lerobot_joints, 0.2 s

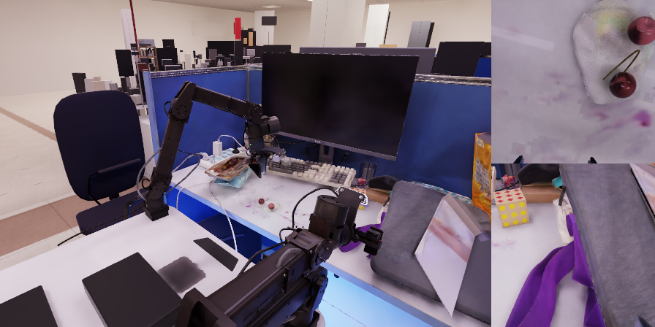R joints 1 5 4 -11 1 1, 244 -293 138, 96 3 -27, 3 -100 0, 88. L joints -21 108 90 -62 6 47, 350 127 103, 6 -19 -98, -95 -31 1, 35. Camera -362 -522 554, 64 66 -39, 72 -70 0
{"right_j1.pos": 1.3, "right_j2.pos": 5.0, "right_j3.pos": 3.6, "right_j4.pos": -11.5, "right_j5.pos": 1.5, "right_j6.pos": 1.0, "right_grip.pos": 100, "left_j1.pos": -21.5, "left_j2.pos": 108.1, "left_j3.pos": 90.4, "left_j4.pos": -62.2, "left_j5.pos": 5.8, "left_j6.pos": 47.2, "left_grip.pos": 40}

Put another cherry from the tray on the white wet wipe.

{"right_j1.pos": 1.3, "right_j2.pos": 5.0, "right_j3.pos": 3.6, "right_j4.pos": -11.5, "right_j5.pos": 1.5, "right_j6.pos": 1.0, "right_grip.pos": 100, "left_j1.pos": -17.4, "left_j2.pos": 106.9, "left_j3.pos": 90.0, "left_j4.pos": -62.4, "left_j5.pos": 6.1, "left_j6.pos": 45.3, "left_grip.pos": 40}
